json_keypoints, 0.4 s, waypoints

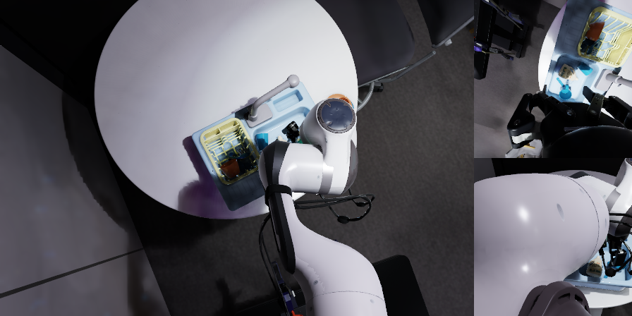R 592 -66 205, -1 0 -100, 92 39 -1, 88. Camera 485 161 1145, 16 -6 -99, -33 -94 0
{"arm": {"points": [593.4, -66.3, 324.5, 542.7, -86.8, 204.9, 641.8, -44.9, 204.2]}}

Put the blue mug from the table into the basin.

{"arm": {"points": [593.5, -64.5, 326.8, 543.4, -85.2, 207.0, 642.7, -43.9, 206.6]}}
